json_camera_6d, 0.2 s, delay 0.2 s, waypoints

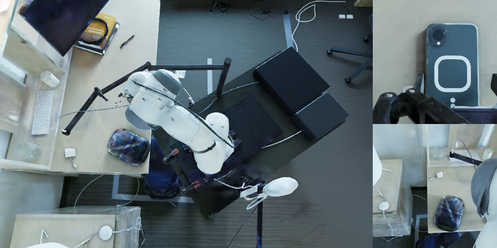R -277 -155 1365, -28 -2 96, 72 -67 19, 87. Camera 1291, 0 -28 -96
{"arm": {"position": [-0.277, -0.155, 1.365], "rotation": [-0.637, -0.744, -0.203, 0.718, -0.668, 0.194], "gripper": 0.087}}

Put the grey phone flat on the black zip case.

{"arm": {"position": [-0.285, -0.154, 1.383], "rotation": [-0.633, -0.746, -0.209, 0.720, -0.666, 0.196], "gripper": 0.087}}
